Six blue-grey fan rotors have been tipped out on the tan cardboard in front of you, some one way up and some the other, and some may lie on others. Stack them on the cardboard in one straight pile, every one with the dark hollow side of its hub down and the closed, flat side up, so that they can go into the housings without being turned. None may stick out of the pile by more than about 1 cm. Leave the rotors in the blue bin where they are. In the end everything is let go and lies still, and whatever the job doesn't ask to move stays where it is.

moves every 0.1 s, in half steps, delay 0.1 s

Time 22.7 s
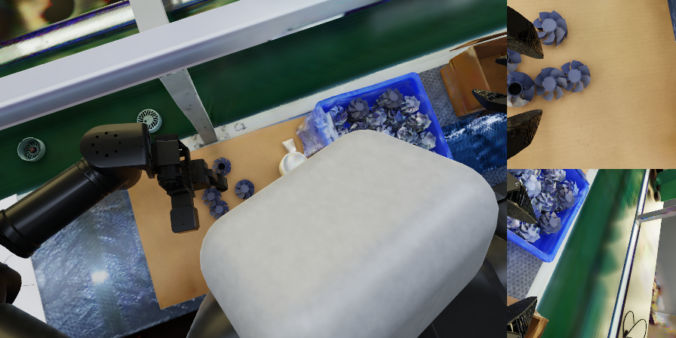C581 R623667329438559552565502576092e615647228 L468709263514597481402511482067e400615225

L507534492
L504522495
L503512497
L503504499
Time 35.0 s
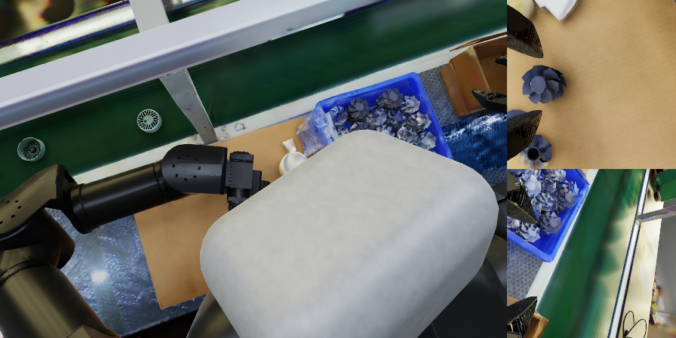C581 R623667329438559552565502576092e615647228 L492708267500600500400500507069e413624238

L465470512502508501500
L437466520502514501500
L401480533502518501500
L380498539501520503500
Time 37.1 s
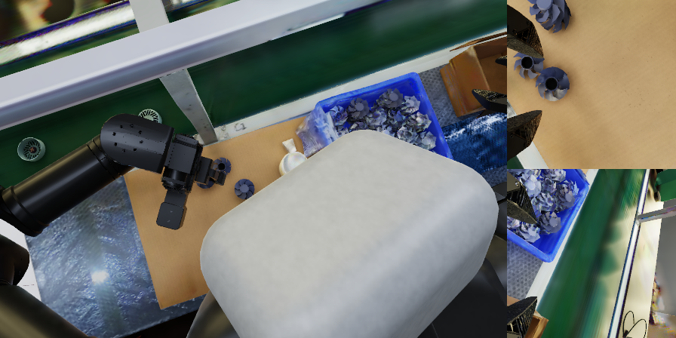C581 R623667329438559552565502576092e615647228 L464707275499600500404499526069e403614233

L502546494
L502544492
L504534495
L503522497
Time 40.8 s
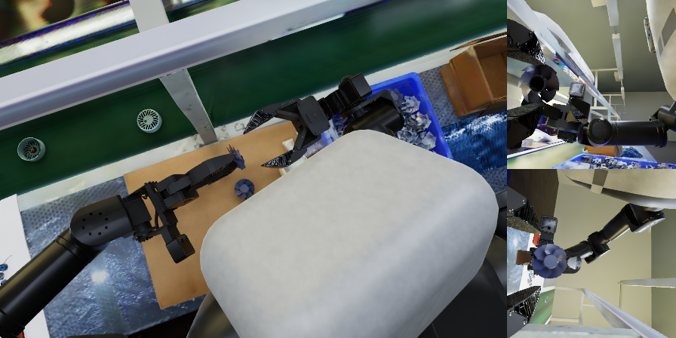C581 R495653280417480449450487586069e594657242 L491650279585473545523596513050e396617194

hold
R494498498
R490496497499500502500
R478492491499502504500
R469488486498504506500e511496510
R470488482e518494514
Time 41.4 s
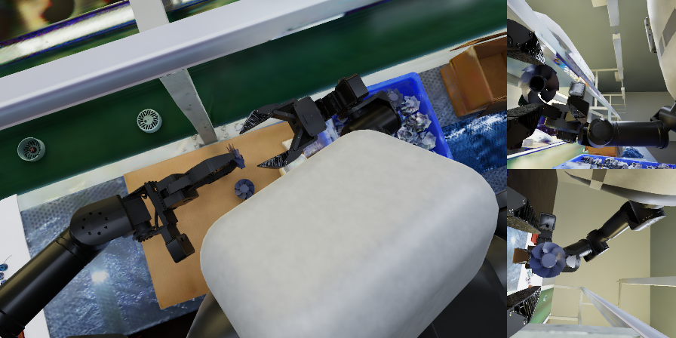C581 R492652280416478450452486587069e593658242 L491650279585473545523596513050e396617194

R477496480
R482494486
R488496492
R495496496
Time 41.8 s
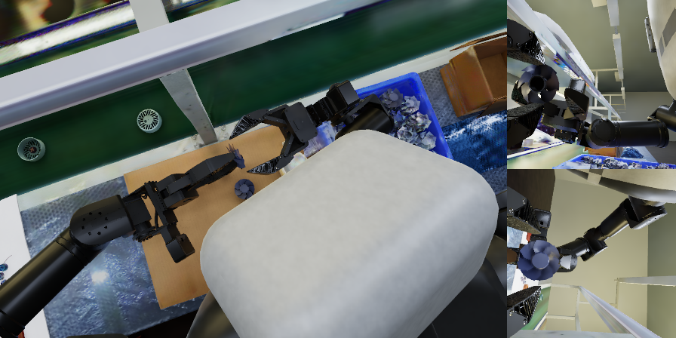C581 R488651277416477450452486587069e595657243 L491650279585473545523596513050e396617194

Re506498508
Re506498508
hold
hold
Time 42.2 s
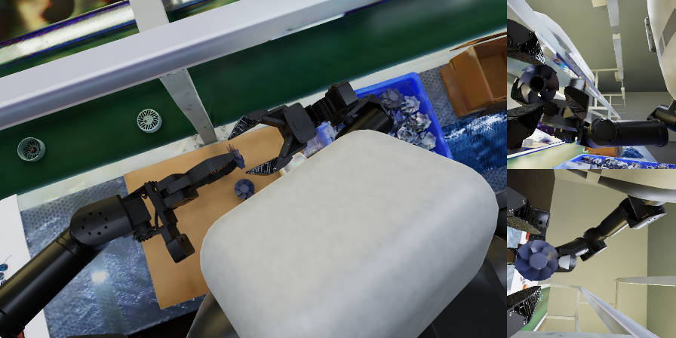C581 R487650277416477450452486587069e596657244 L491650279585473545523596513050e396617194

hold
R497500501500500500476
R497500501500500500476
R497500501500500500481
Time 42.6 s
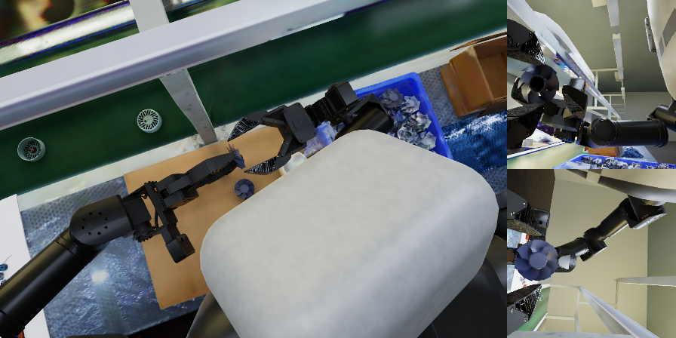C581 R487650277416477450452486587059e595657244 L491650279585473545523596513050e396617194

R499502502500500500493
R500500500
hold
hold
R498500499500500500506 L501500498501500498521
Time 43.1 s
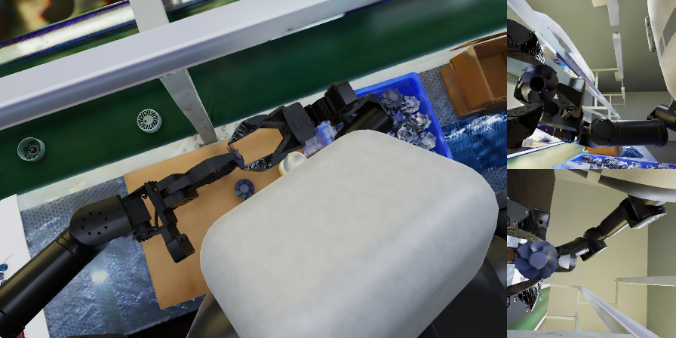C581 R487651277416477450452486587049e595657244 L491650279585473545523596513050e396617194

L501500498500500500521
R500500500 L500502500500500500516
R502500501 L498502499500500500507
R515496507 L476508488
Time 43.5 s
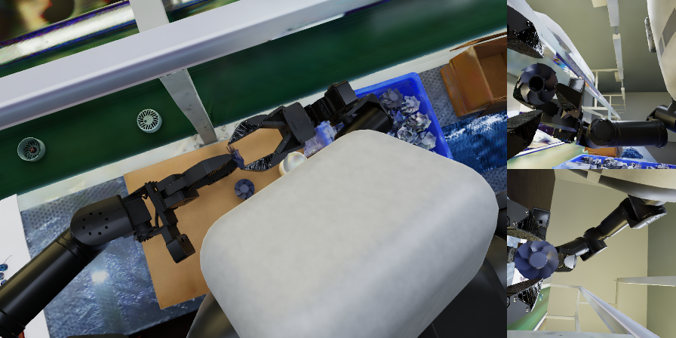C581 R487651277416477450452486587049e596657244 L491650279585473545524596513069e396617194

R525492514 L457514476
R525502514504500493500 L442528473498498508500
R518514508507500485500 L440532472496496511500
R510552501520498462500 L452546485493490535500
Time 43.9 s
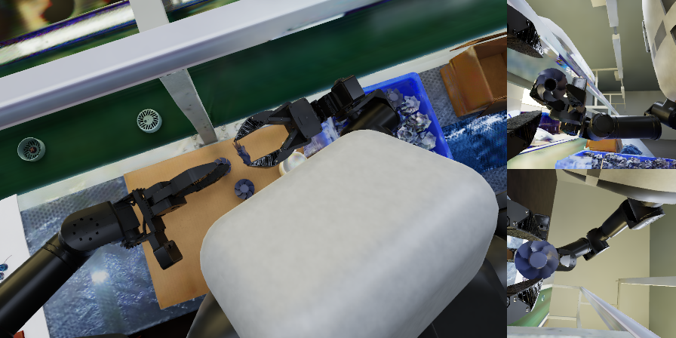C581 R491650279416480450451486586049e599655246 L482653275586475545522597513070e395613191

R504584495531498443500 L470560497488486557500
R503598490537498430500 L477560501486488571500
R500602485541498425500 L478562503485490579500
R500602485541496425500 L475558507486494582500
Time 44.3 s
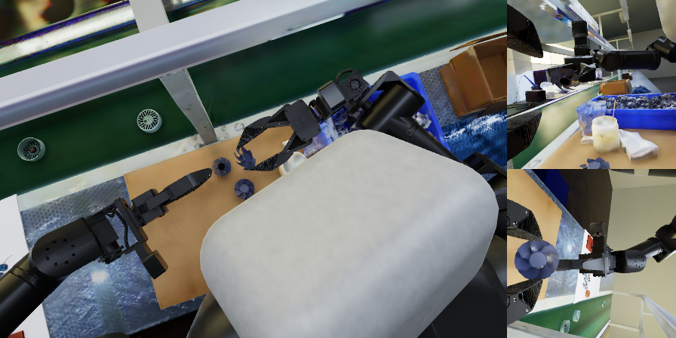C581 R491669278418529451447492584049e607650254 L476668274583518553477597503070e392600184

R499598483541496425500 L479556508484498581500
R497590484539496431500 L478556510482502581500
R494580479537494438500 L481554513483506579500
R491550482523496461500e431506551 L487550513481510572500
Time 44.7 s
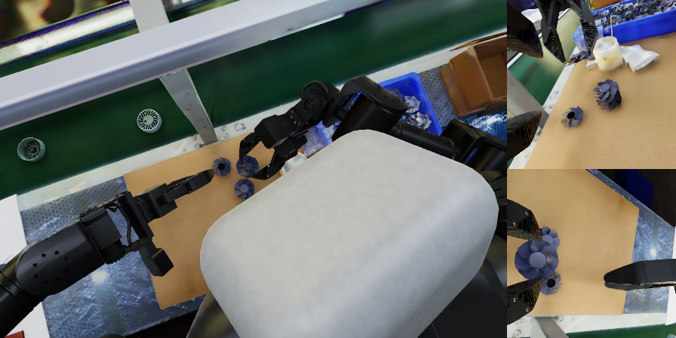C581 R493691278448579467445498583049e604647268 L469684275554570547425565489070e392596183

R491516482508494488500e467504517 L502524513488510542500
R497512495505498491500 L501526515487510540500e518588561
R502510501504500493500 L491526510487506534500e519572546
R497502497 L504526514485506535500
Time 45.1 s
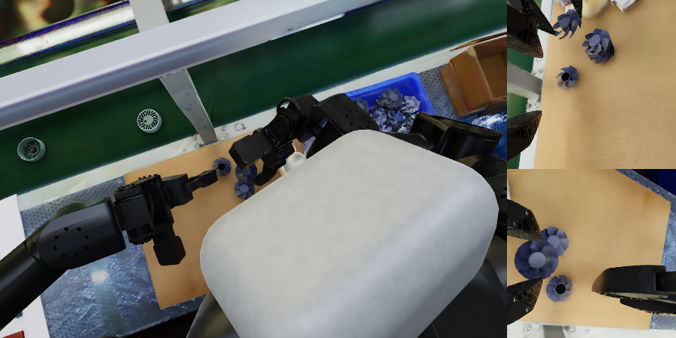C581 R492696276460588473443499582049e596647274 L466693275525590535405531489070e393609195

L482546509477508553500
L503532511482510536500
L508516509491506516500
L501506504496502507500
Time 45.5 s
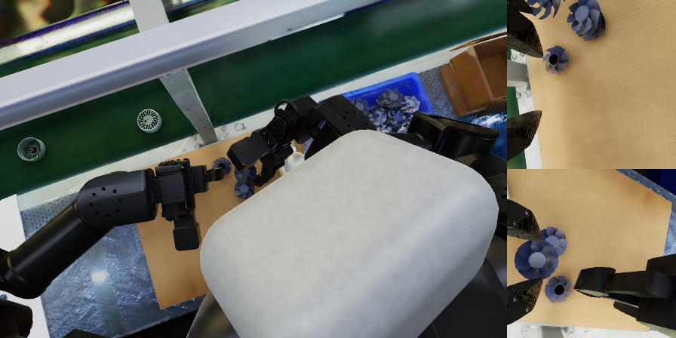C581 R492696276460588473443499582049e595647274 L464700277500598522400502491070e400623209

hold
hold
hold
hold
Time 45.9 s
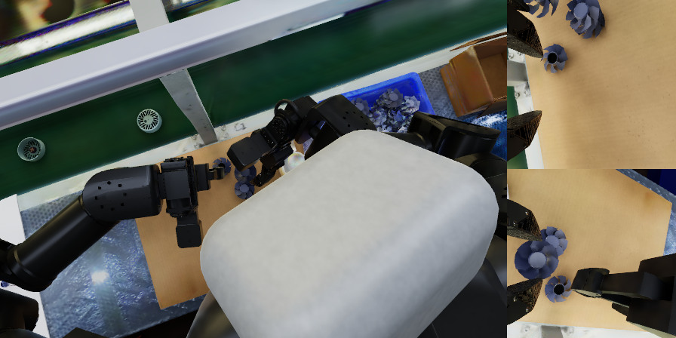C581 R492696276460588473443499582049e595647274 L464700277499598521400500492070e401625211

R501504492
R500508485
R499516464
R496522446
R496520448
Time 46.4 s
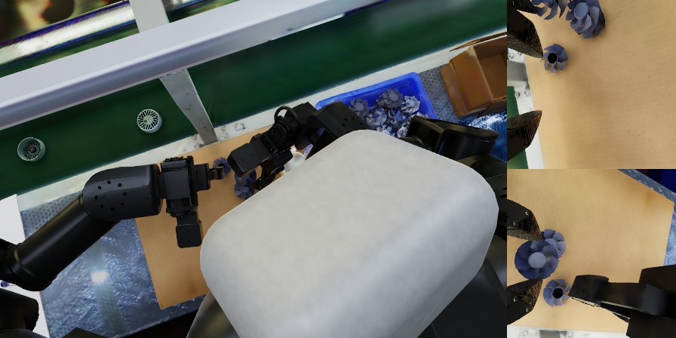C581 R491699272460588474443498582049e595648273 L464700277499598521400500492070e401624211

R496516465
R498518487
R499520491
R501516496
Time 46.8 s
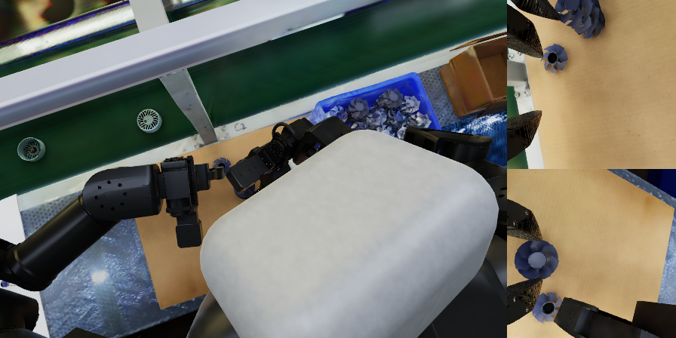C581 R491702267460588474443499582049e595650270 L464700277499598521400500492070e401624211

R499510496
R499506497
hold
hold
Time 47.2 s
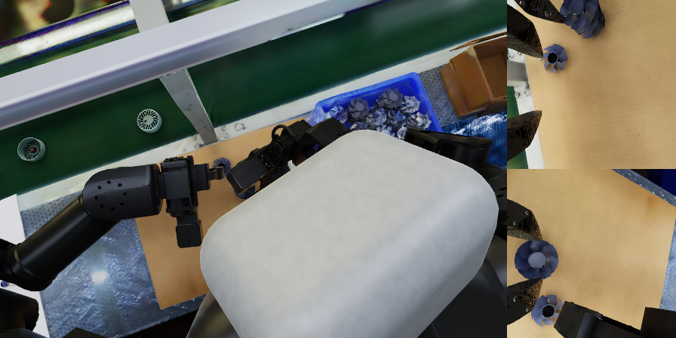C581 R491704267460588473442499582049e595650269 L464700277499598521400500492070e401624211

hold
R501500498498500499520
R501500498498500499520
R500500500500500500516
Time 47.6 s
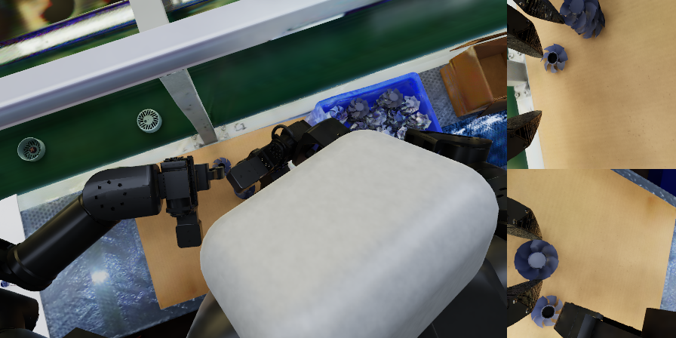C581 R491704266461588473442499582057e595650269 L464700277499598521400500492070e401624211

R500498500500500500507
R503484503
R507470504
R514448515499502504500
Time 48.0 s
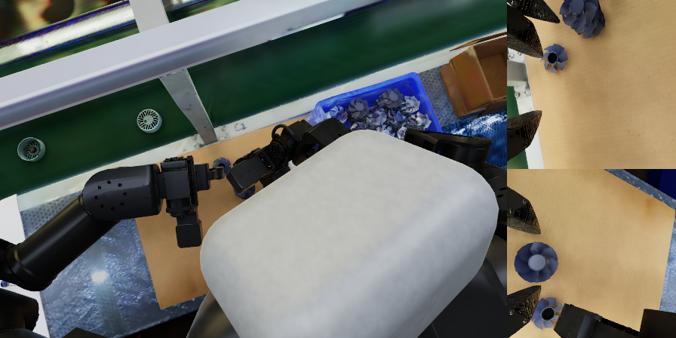C581 R491703266461588472442500582069e596650269 L464700277499598521400500492070e401625211

R524436523
R551434537493504515500 L504504501
R569438545488506524500 L509510505
R599448563483514526500 L539534517
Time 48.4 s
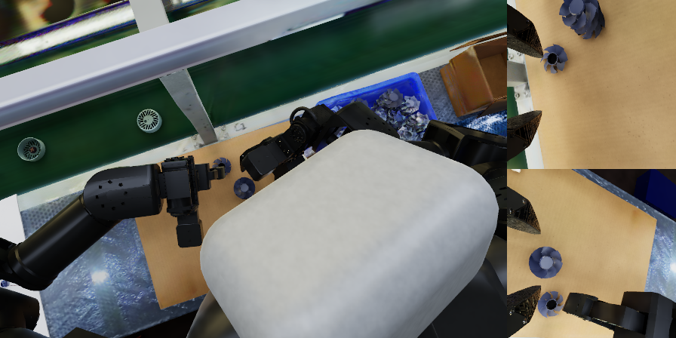C581 R498690269454583468442500582069e604645268 L464701277499598521400500492070e402626212

R606446563482512530500 L565556527
R607458566483514526500 L563558518
R596466560484512522500e559464435 L541548511
R563480539489508513500e526486458 L517540507
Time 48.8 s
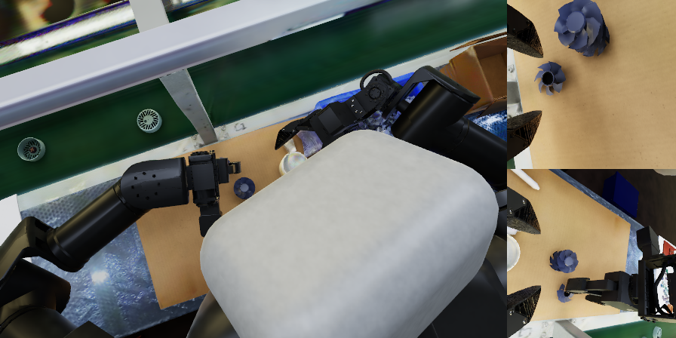C581 R516679280436566461447499585069e626635255 L474710282498598521400500492070e409633218

R534492524494506504500 L507536504
R511494506 L501526503
R503498503 L502516501
L503508499
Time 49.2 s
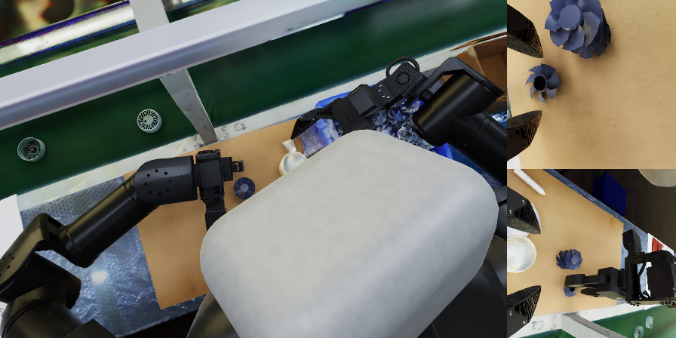C581 R523677284432562461450500587069e629634250 L475715284498598521400500492070e411635219

L501504498e504508493
L501504496
L501502498
hold
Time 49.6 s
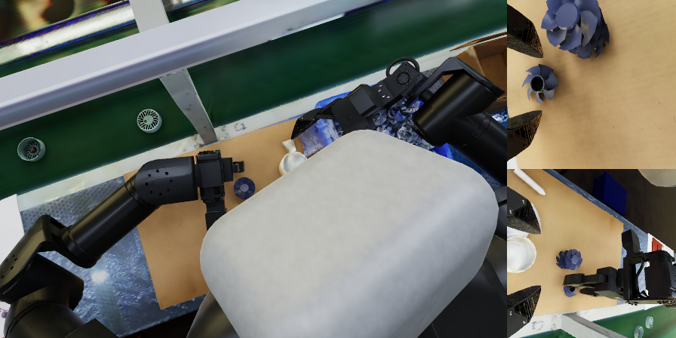C581 R523677284432562461450500587069e629634250 L475716283499598521400500492070e412636218

hold
hold
L500500500500500500476
L500498500500500500476
L500498500500500500481
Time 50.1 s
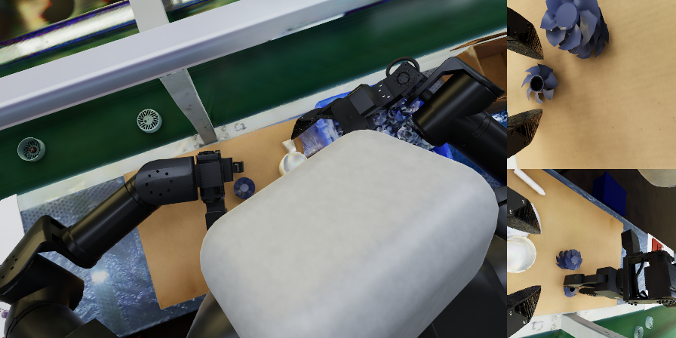C581 R523677284432562461450500587069e629634250 L475716283498598521400500492060e412636218

L502500501500500500492
L500494500
L500490500
L500448500
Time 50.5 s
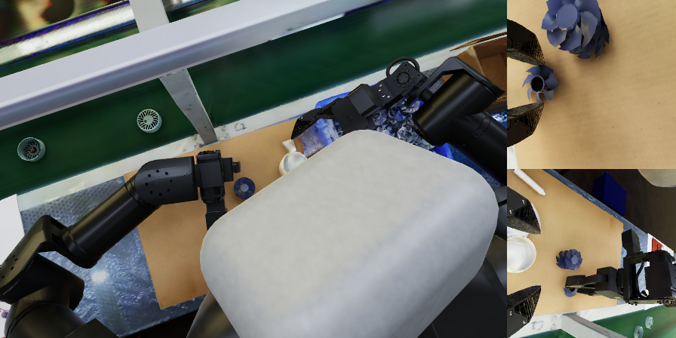C581 R523677284432562461450500587069e629634250 L475716283498598520400500492049e412636218

L497408501
L501382511509498492500
L503378511515496486500
L507400504526488466500
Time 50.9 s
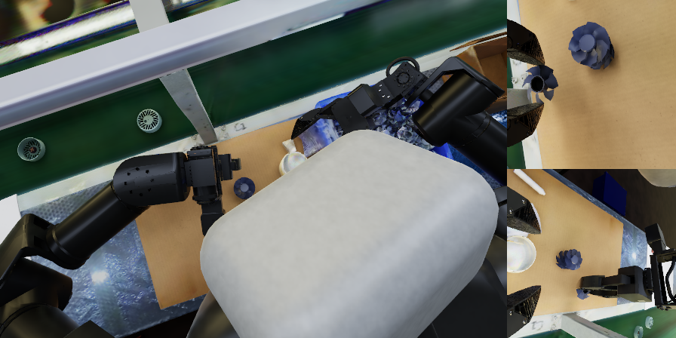C581 R523677284432562461450500587069e629634250 L476698282502598522401504491049e407631216

L516420503536482446500
L510436489535480436500
L509442484532482433500
L497470484519488462500e478430413
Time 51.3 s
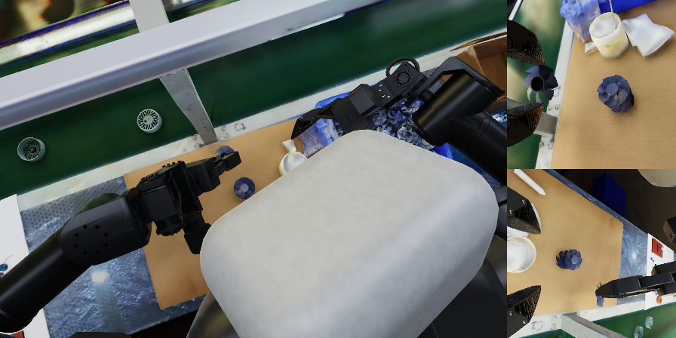C581 R523677284432562461450500587069e629634250 L482680284537580547413548486049e397618196

R494494498498500506500 L502470482516492457500e486434439
R488490498494502511500 L521448492523492434500
R492494499496502507500 L500474487513492458500
R468474494487502527500 L501478484510496455500
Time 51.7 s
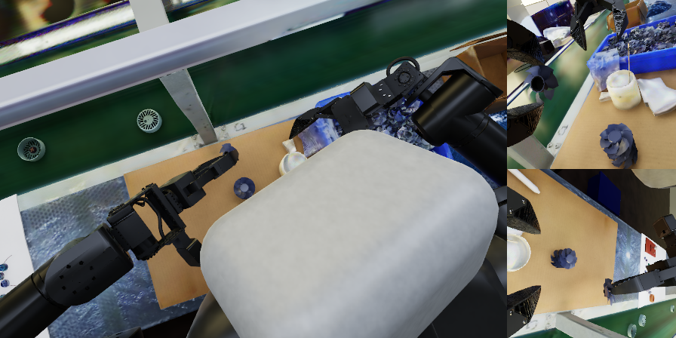C581 R521676284429558460450500587069e627636249 L484671283558554561437578491049e393605182

R440450489476504549500 L518448489519498428500
R421438491467508563500 L509454486517502421500
R413428489465508571500 L513454487515506421500
R418432488465506569500 L513454494513508426500
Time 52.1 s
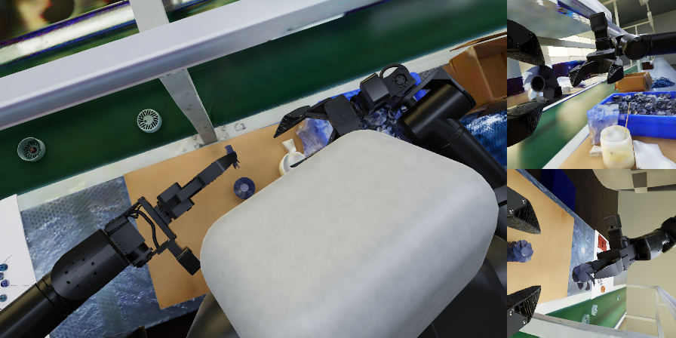C581 R509664282413521455453497588069e618645243 L488658280576510564483599504049e394606180

R424442488470506562500 L514456496513512433500
R449464494481504538500 L508472502510508457500
R472482495489502520500 L502488507505504478500
R491490501498500508500 L501494503502502492500
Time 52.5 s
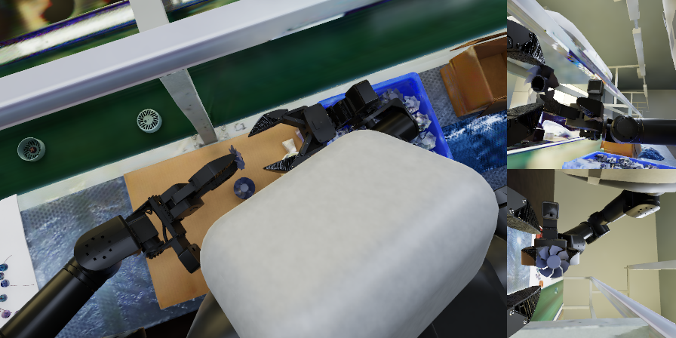C581 R496654280411482458458497591069e602655237 L490651279578475558523597511049e400621182

R494498498
hold
hold
hold
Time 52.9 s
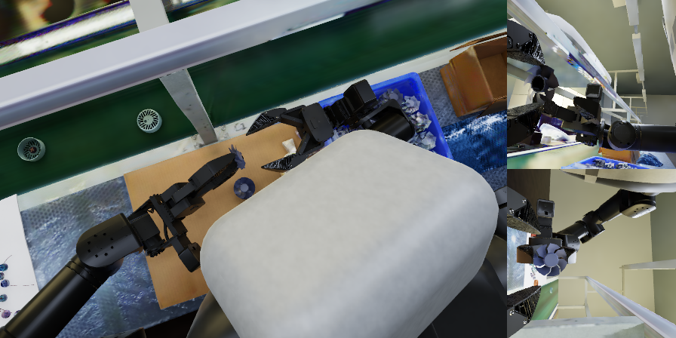C581 R496653280412480458458496590069e600655237 L490650279577473557525596512049e400622182

R495498496499502502500
R489496494
R478492489499504502500
R469488486502506501500
R470490482
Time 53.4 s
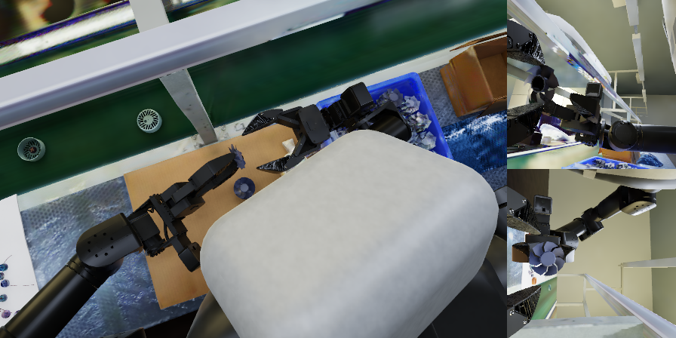C581 R492652279411479460460496592069e599656236 L490650279577473557525596512049e400622183

R474492483
R482494490e506498506
R487496494e510496509
R497498497
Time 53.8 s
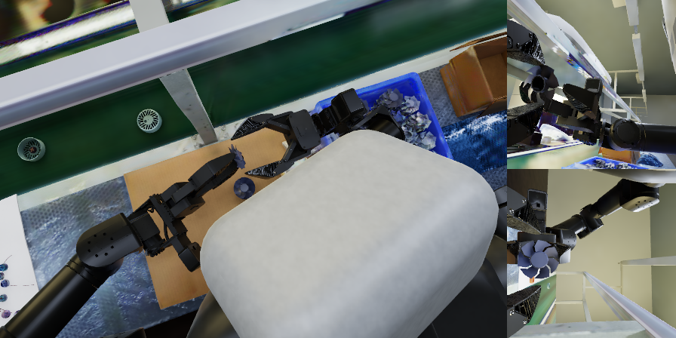C581 R488651277410479461461496592069e598656235 L490650279577473557525596512049e400622183

hold
hold
hold
R500500500500502500476
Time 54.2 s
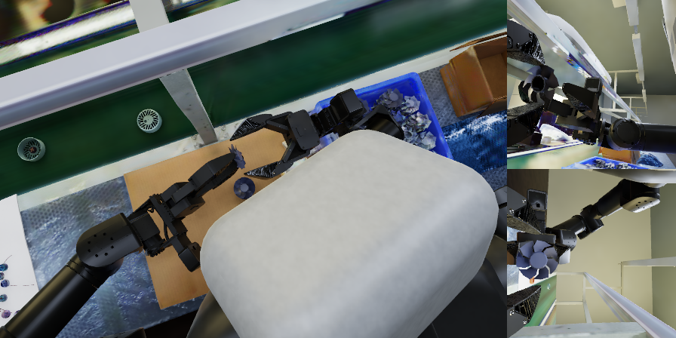C581 R487651276411479461461495592069e599656236 L490650279577473557525596512049e400622183

R500500500499502502476
R502502501500500500481
R500502500498500499492
R500500500500500500495
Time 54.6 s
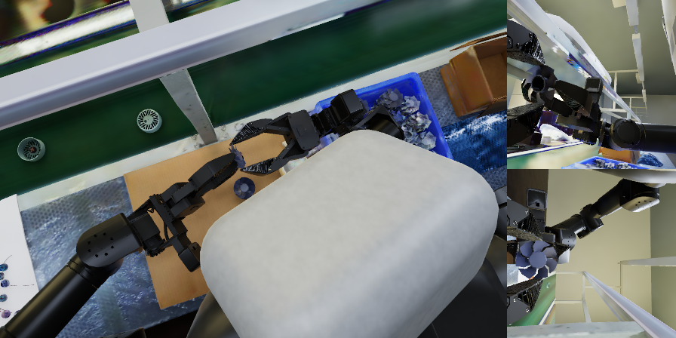C581 R488650277410479461461495592050e599656236 L490650279577473557525596512049e400622183

R500500500500500500495
R500500500500500500495
R500500500500500500505 L500498500500500500519
L500500500500500500519
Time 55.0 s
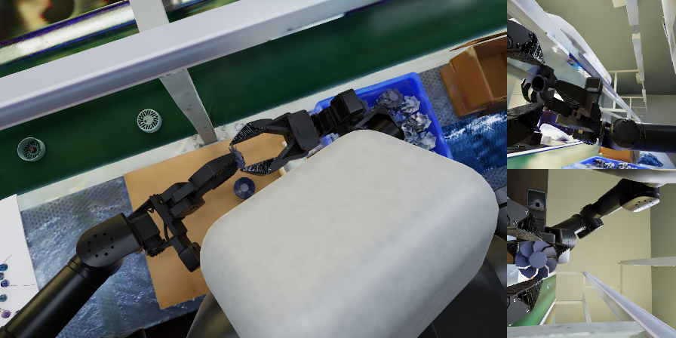C581 R487651277410479461461495592050e599656236 L490650279577473557525596512051e400622183

L500500500500500500516
L498500499500500500507
hold
hold
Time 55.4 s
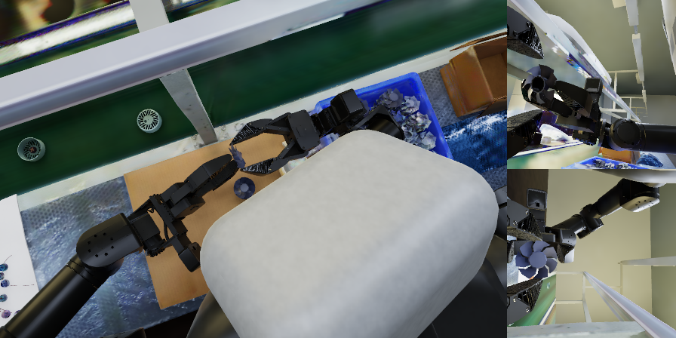C581 R487651277410479461461495592050e599656236 L490650279577473557525596512067e400622182

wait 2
R502500501
hold
R515496507 L483506493
R527492513 L469510486
R525502512504500493500 L447522477
R517514507507500485500 L433526468
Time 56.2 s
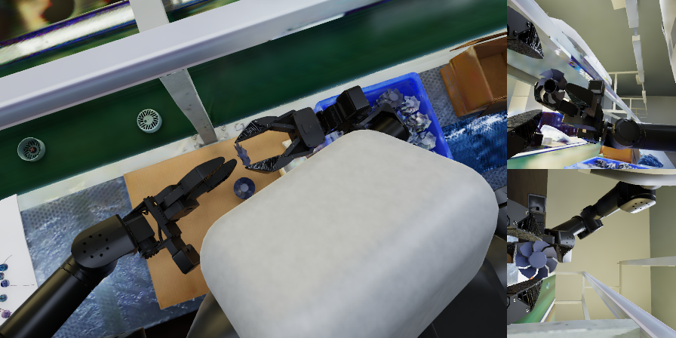C581 R491650278410479461461495592050e601655237 L486651277577472557526596513067e399620182

R506548500520496462500 L422532467
R501578496531494443500 L423532465
R498588493539490431500 L445526476
R495592490541488425500 L465518485
